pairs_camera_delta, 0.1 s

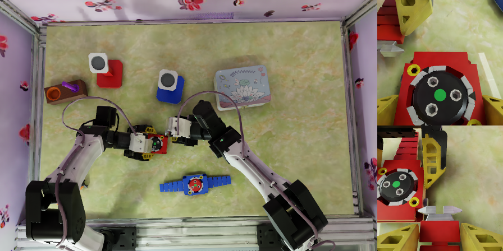R -54 15 821, -79 -2 61, 9 -99 8, 35. L -125 64 841, 81 13 57, -10 99 -9, 66. Camera 862, 0 -9 -100

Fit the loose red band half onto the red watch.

R: position x=-1 y=+2 z=+5 rotation rx=-0.3 ry=+0.4 rz=+0.0 grip=-15 | L: grip=-14
